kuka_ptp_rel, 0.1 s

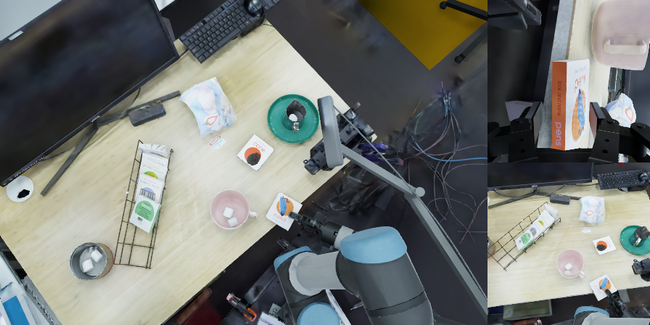R joints -298 -75 153 -105 -47 109, 231 -207 13, 91 25 -33, 32 9 94, 44. Camera 284 3 1372, 14 -17 -98, -74 -67 1

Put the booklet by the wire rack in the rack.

GRIP(40.0)
